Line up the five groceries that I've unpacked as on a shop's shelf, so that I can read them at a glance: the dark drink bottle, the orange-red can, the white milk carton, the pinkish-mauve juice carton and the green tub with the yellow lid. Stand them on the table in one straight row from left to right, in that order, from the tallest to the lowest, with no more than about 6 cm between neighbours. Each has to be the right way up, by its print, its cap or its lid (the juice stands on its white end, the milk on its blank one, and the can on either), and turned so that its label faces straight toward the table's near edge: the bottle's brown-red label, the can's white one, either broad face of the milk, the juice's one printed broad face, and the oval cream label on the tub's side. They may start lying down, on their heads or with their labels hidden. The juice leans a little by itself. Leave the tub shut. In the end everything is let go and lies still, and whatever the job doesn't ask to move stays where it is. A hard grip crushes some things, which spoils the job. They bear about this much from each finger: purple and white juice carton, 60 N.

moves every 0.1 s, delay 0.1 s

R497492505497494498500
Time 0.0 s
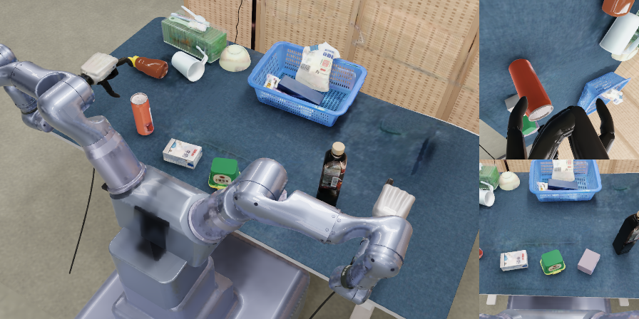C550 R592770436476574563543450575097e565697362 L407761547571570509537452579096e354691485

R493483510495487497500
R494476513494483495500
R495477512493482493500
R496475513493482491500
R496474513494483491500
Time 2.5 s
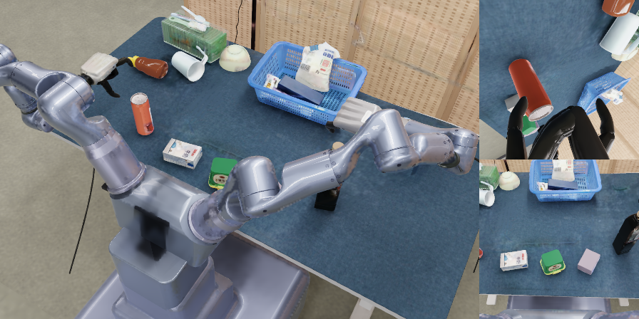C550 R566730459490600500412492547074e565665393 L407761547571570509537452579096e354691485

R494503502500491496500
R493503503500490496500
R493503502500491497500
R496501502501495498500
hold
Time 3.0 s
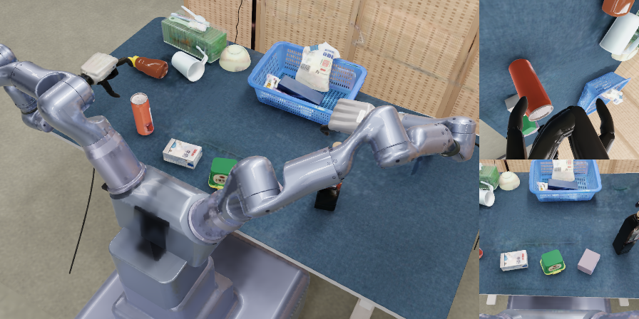C550 R564731460496600500407496536074e566667397 L407761547571570509537452579096e354691485

hold
hold
R497506501500494498500
R495512501501488496500
R494517501501491497500
R496518500500497499500
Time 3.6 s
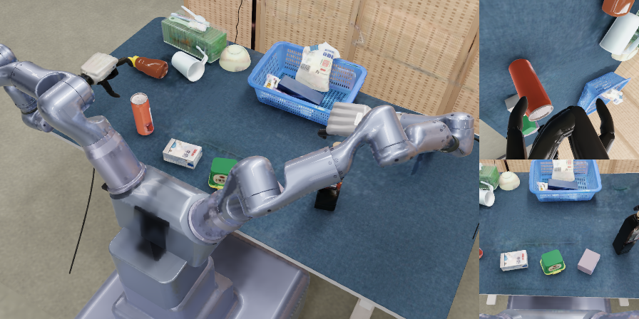C550 R562735461500600501403500526074e567670399 L407761547571570509537452579096e354691485

R499516500
R501514499
R501512499
R501511499
R501507499500500500460
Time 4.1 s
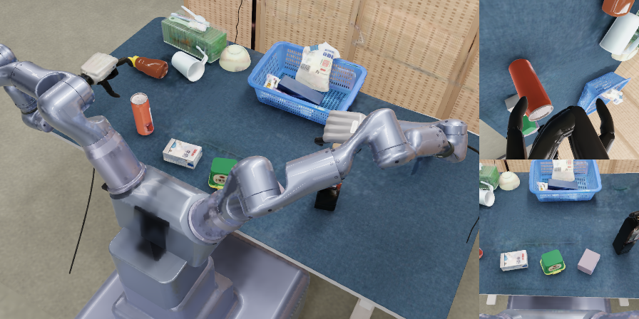C550 R562741461500600501403500526074e567673401 L407761547571570509537452579096e354691485

R501503499500500500460
R501501499500500500460
R500501499500500500472
R500501499500500500476
R500500499499500500477
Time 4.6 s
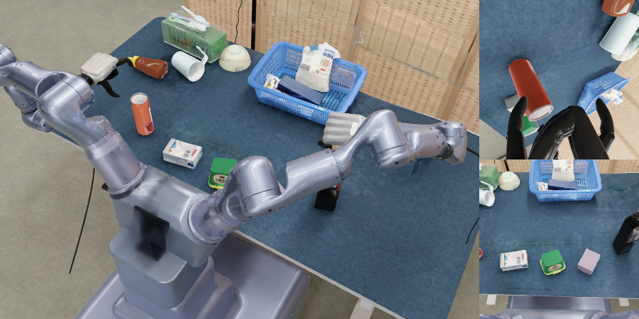C550 R562742461500600501403500525029e568673401 L407761547571570509537452579096e354691485

R501500499499500500477
R500495499
R500489500
R500481501
R499474503
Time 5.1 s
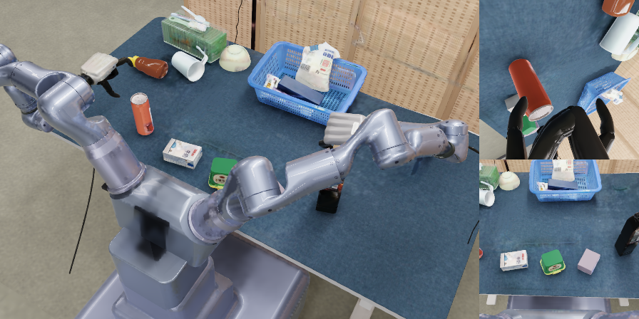C550 R563740459500600498403501526029e567672401 L407761547571570509537452579096e354691485

R498480504
R498490504
R498495503
R499495503
R499495503
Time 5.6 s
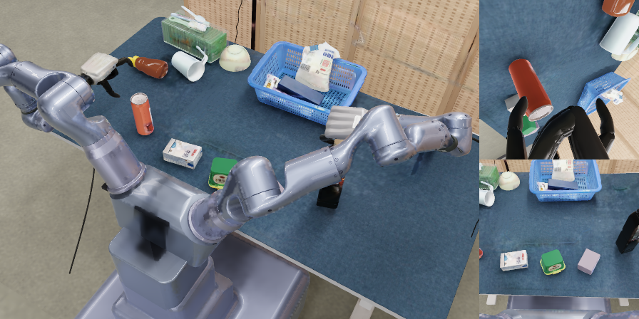C550 R563736460501600499403501526029e566670400 L407761547571570509537452579096e354691485

R498496503
R498497503
R500498502
hold
hold
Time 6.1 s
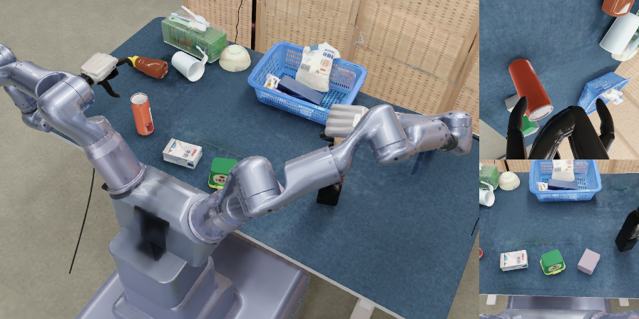C550 R563735460501600500403501525029e566668399 L407761547571570509537452579096e354691485

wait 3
R493493507501505501490
R487486514502510501490
R485483522503515500490
R487487527504519500490
R488491530505518500490
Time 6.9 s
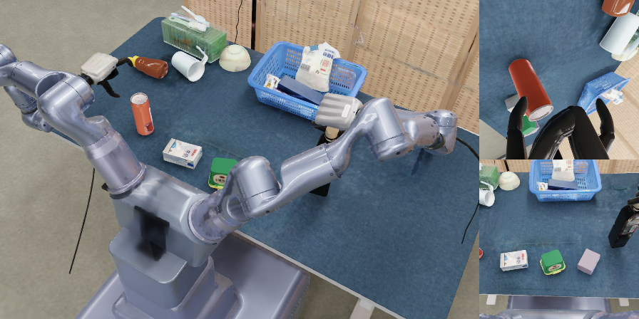C550 R556730468498600504410497544029e562659395 L407761547571570509537452579096e354691485

R488493532505516500490
R491496525504512500490
R489498525504511500490
R487500529504512500490
R485499528504511500490
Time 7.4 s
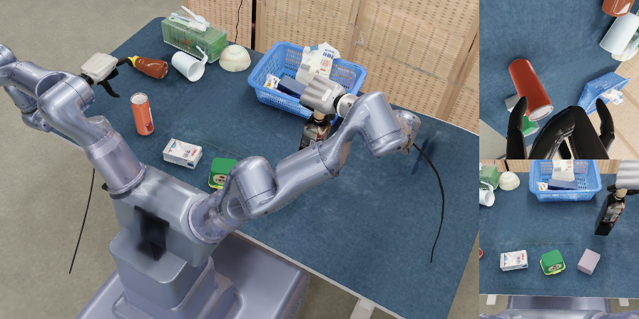C550 R549729483500599512423492563029e558653391 L407761547571570509537452579096e354691485

R484500527504511500490
R483503528503513500490
R486502518501508501490
R487503512500506502490
R489503514502507500490
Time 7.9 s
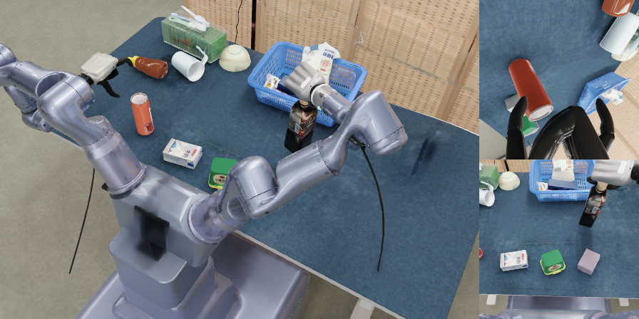C550 R542729495504598518434490574029e559654393 L407761547571570509537452579096e354691485

R485503513501507502490
R486503511500506502490
R487502510500505502490
R486500510501505502490
R486501511501506501490
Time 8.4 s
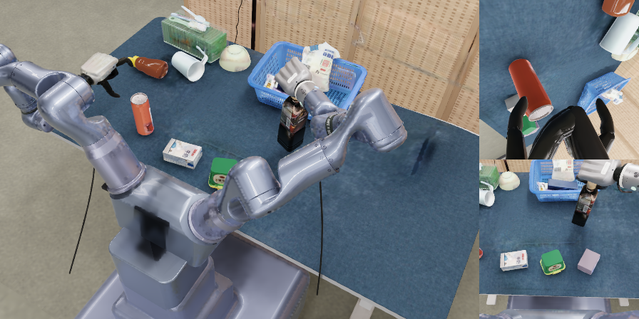C550 R536731501506598518444488582029e558656402 L407761547571570509537452579096e354691485

R484500512501507501490
R481500513501508501490
R479500513501509501490
R477501513500510500490
R475501513500511500490
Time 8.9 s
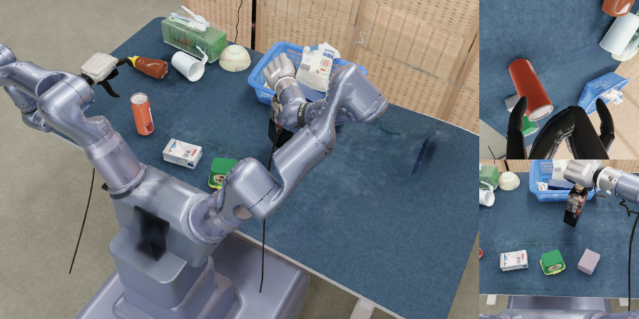C550 R528732507508598517457488589029e549653416 L407761547571570509537452579096e354691485

R472500513500511500490
R471500512500512500490
R469499511499513501490
R467498510499514501490
R465498508499515501490
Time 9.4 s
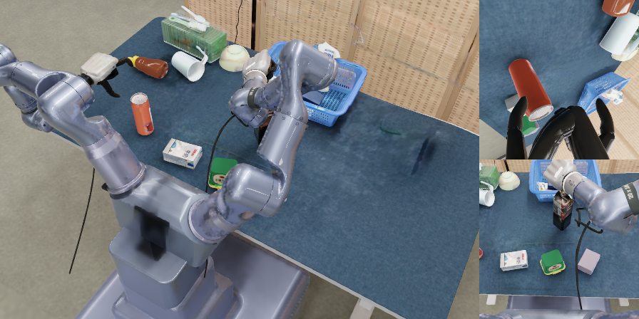C550 R514734511509599511481491598029e528653434 L407761547571570509537452579096e354691485

R463499506498516502490
R463499504498517503490
R463498502498518503490
R466498500498518503490
R467499499498518504490
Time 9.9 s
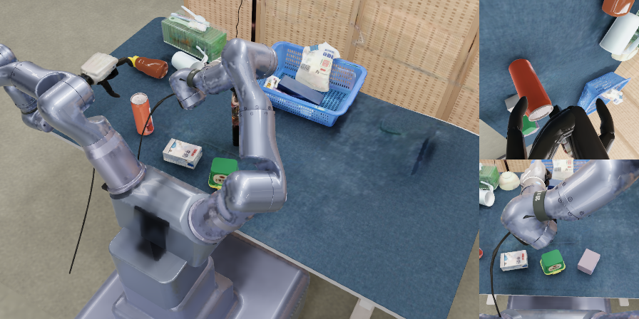C550 R496734512507600503513496599029e502657442 L407761547571570509537452579096e354691485

R471499499499518504490
R475499499500517504490
R486499500500509502490
R492502501501507501490
R493503502501509500490
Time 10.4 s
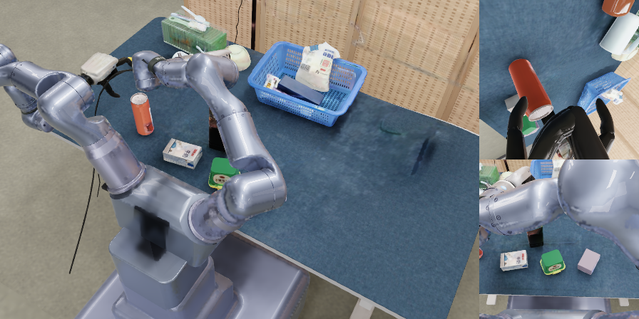C550 R485736511500600499539501592029e486666444 L407761547571570509537452579096e354691485

R494506502501505500490
R498508502
R503505504
R504504505
R503501505
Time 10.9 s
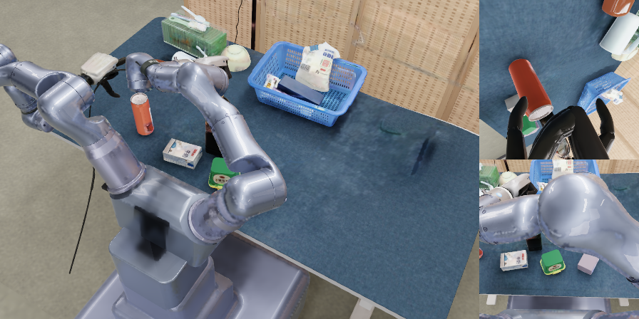C550 R484740510499600498542502591029e482671444 L407761547571570509537452579096e354691485

R503501505
R503502505
R503503505
R504501505
R503498505
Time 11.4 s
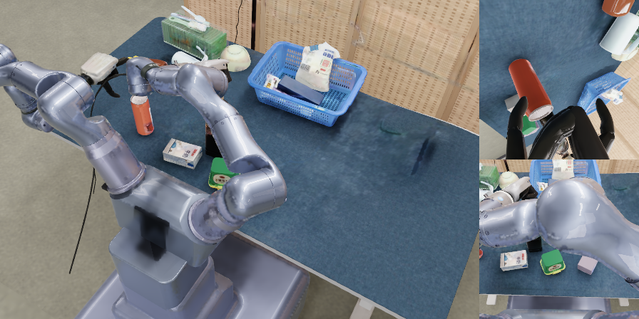C550 R484742510499600499542501591029e482672444 L407761547571570509537452579096e354691485

R503498504
R503498504
R503498504
R503498504
R502498503
R501498502
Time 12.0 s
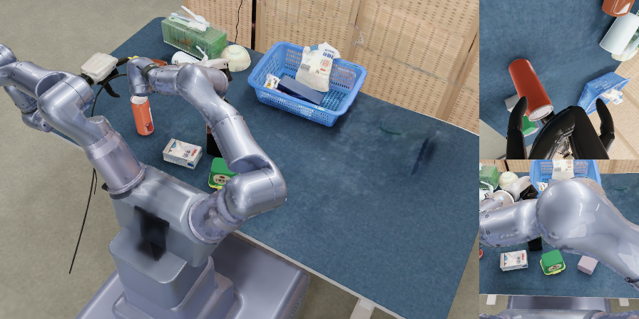C550 R484742511500600499541501591029e482673445 L407761547571570509537452579096e354691485

R501499501
hold
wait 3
R500498500500500500536
R500498500500500500536
R500497500500500500522
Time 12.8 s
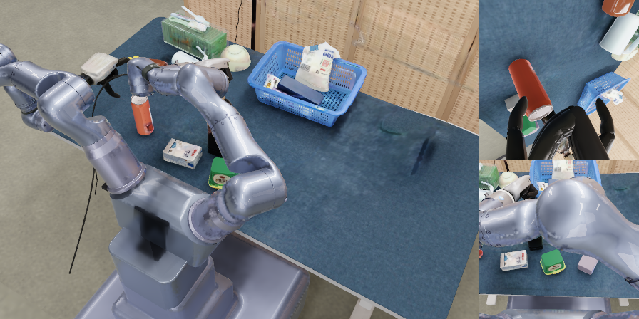C550 R485741512500600501541499591050e482672444 L407761547571570509537452579096e354691485

R498500498499500500506
R498491499
R498482498
R500480498501498505500
R502482497503497509500
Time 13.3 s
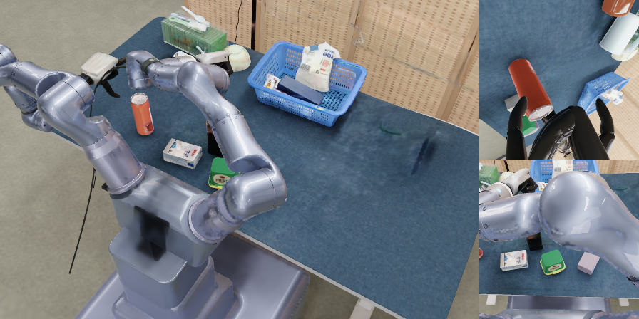C550 R485734511497600502540499592052e489666444 L407761547571570509537452579096e354691485

R509491497503495512500
R512498497503494514500
R516506495502493515500
R517509494502492516500
R520516492501492516506
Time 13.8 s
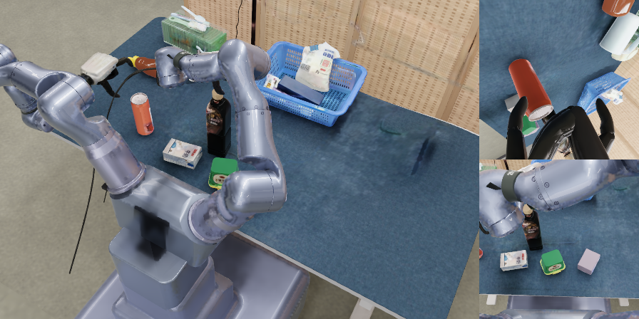C550 R491734510473596507530502595052e509657441 L407761547571570509537452579096e354691485

R522519491501492516506
R523524488501492516511
R522527486501493516510
R514519490500496510506
R513519489500496509510
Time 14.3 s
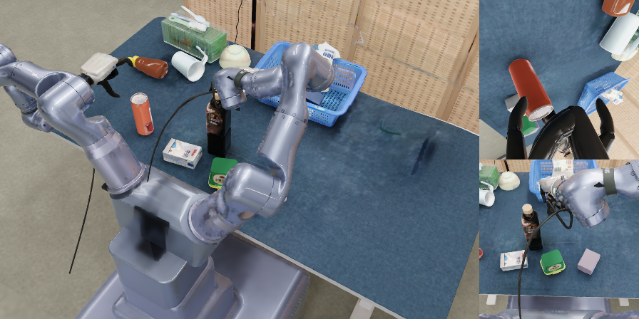C550 R501745505447585505517505598062e539660434 L407761547571570509537452579096e354691485

R512524487501495513510
R513522487499498510506
R510522487500498510510
R507526484501497513509
R507523485499499509506
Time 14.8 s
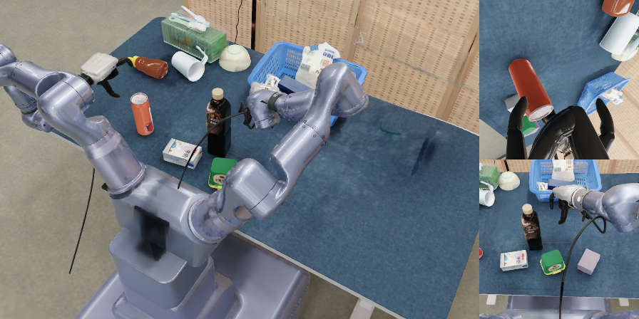C550 R506755500432573504511505599072e553670427 L407761547571570509537452579096e354691485

R503522484500500509510
R500525482502499513510
R501522483500500510506
R499521483501501511511
R495524481503501514510
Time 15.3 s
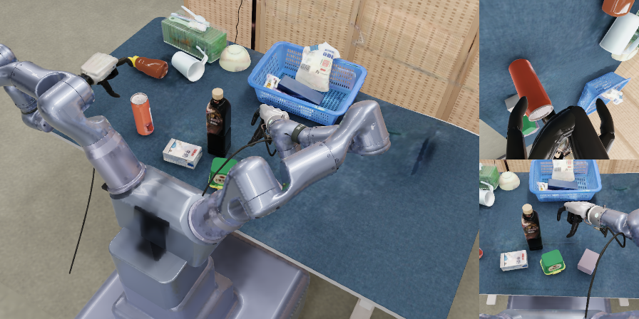C550 R507764493421561506510503599083e565688415 L407761547571570509537452579096e354691485

R497522483500501511506
R495517487501502509506
R493514488503502509506
R492515486501502510500
R494512490501501508500
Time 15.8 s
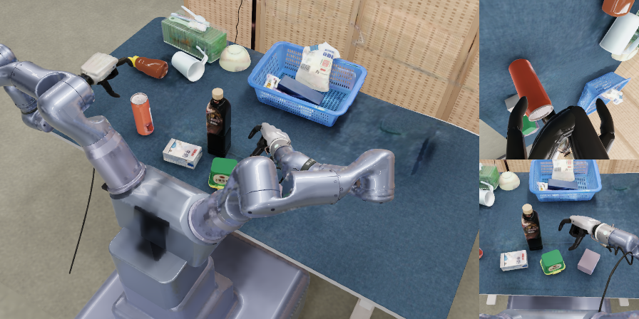C550 R505775485411544510513502599088e569706400 L407761547571570509537452579096e354691485

R496506495501501504500
R496504496501501504500
R494505495501501505500
R494506495501501505500
R495505496501500504500
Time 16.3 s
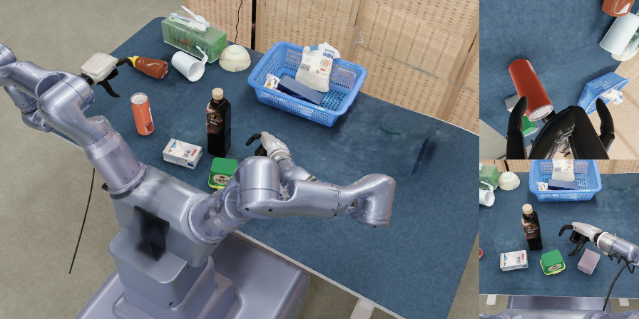C550 R503777483408538512514501599088e567714392 L407761547571570509537452579096e354691485

R495505496501500504500
R495504496501501504500
R496503497500501504500
R498501499
hold
